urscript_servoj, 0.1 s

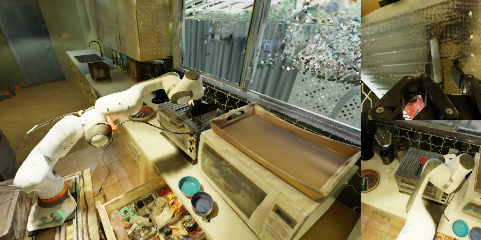R joints -14 46 13 -41 11 104 -88, 825 -28 269, 31 31 -90, -94 20 -26, 40. Camera 301 -810 822, 40 76 -52, 89 -46 0
servoj([-0.2409, 0.7955, 0.2309, -0.7143, 0.1969, 1.8105, -1.5426])
rq_move(140)

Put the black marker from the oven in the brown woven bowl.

servoj([-0.2321, 0.7866, 0.2179, -0.7494, 0.1799, 1.8527, -1.5360])
rq_move(151)
